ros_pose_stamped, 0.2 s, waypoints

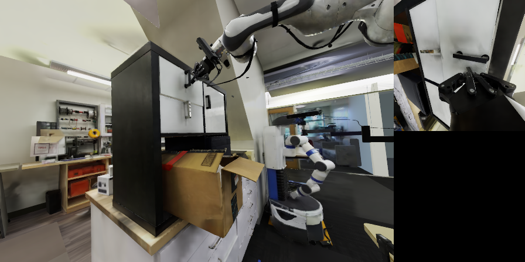R 773 -20 679, 87 -1 -49, 49 -1 87, 0. Camera 380 524 370, 57 -82 5, -82 -57 -5
pose: {position: {x: 0.7727, y: -0.0203, z: 0.6788}, orientation: {x: 0.613, y: 0.606, z: 0.357, w: 0.360}}
gripper: {position: 0.0003}

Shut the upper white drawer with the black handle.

pose: {position: {x: 0.7854, y: -0.0211, z: 0.6788}, orientation: {x: 0.613, y: 0.613, z: 0.352, w: 0.353}}
gripper: {position: 0.0000}
